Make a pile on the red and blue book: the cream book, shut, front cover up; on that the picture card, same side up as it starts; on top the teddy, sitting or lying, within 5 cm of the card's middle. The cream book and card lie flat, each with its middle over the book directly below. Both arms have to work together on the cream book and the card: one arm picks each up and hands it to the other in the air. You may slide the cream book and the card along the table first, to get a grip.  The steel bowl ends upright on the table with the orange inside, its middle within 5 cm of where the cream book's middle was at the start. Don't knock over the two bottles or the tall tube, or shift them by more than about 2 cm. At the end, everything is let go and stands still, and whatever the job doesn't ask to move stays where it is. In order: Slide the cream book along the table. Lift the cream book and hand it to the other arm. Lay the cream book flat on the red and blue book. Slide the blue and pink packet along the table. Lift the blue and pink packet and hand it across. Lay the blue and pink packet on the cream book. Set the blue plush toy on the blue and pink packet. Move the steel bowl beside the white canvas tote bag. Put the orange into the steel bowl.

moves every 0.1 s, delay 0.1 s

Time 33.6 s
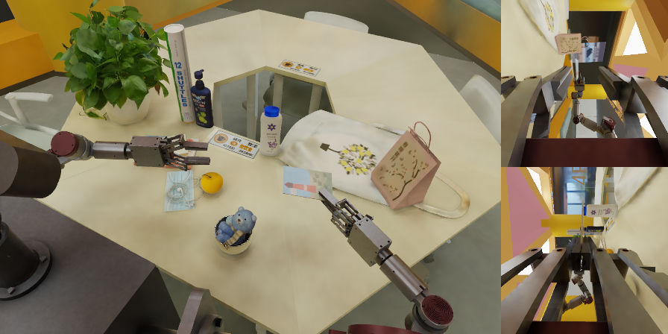C546 R545672393447501585500600499002e560683263 L473664419600500495500400500043e331679390

R443484527501495500499 L507500499500499500500
R442486527501497500499 L506499499
R448489523 L505500499
R455490520501498500499 L504500499
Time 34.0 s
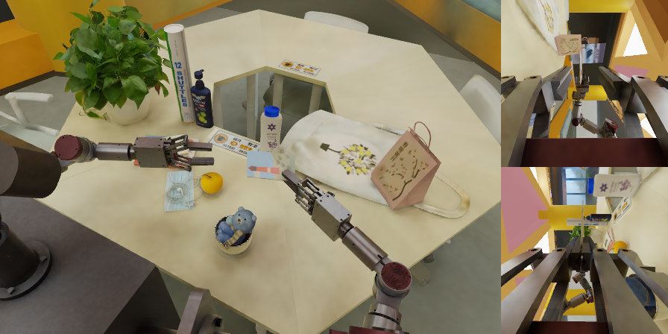C546 R521667404442501581500600499002e554684273 L476664419600500496500400500043e333680390

R468493514 L504499500
R479495509 L503499500
R490498504
R497499501
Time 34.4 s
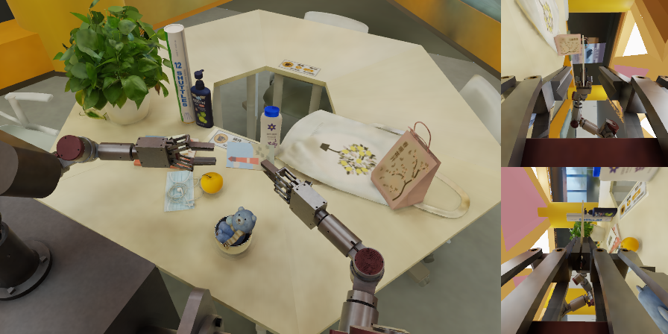C546 R509664409441500580501600500002e549684279 L477664418600500496500400499043e335680390

hold
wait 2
L507501500
L514501499
L524500498500499500495
